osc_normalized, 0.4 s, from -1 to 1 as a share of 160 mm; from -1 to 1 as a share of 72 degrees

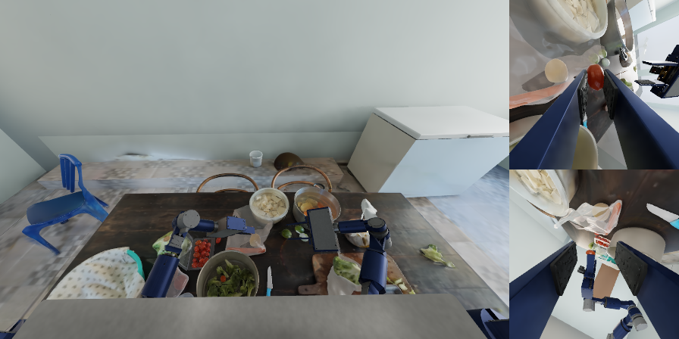R 475 -163 203, 21 83 -52, -90 -4 -43, 46. L 493 11 179, 24 -75 -62, -19 -66 73, 17. Base. Camera 115 -2 858, 76 -1 -65, -1 -100 0

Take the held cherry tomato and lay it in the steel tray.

[0.056, 0.135, -0.025, 0.024, -0.009, 0.007, -0.08, -0.034, -0.583, 0.027, -0.263, -0.115, -0.130, 0.64, 0.000, 0.000, 0.001]
